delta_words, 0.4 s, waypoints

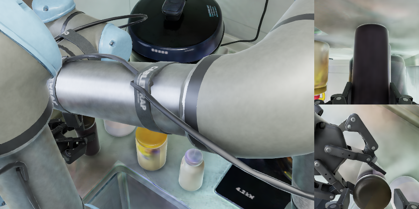R -179 661 561, 1 100 0, 11 0 99, 64. L -182 709 558, 69 31 66, -69 1 72, 53. Camera 799, 0 74 67, 100 0 0

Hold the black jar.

R left 1 down 1 ccw 1 open 1 L right 0 tipaway 0 close 40
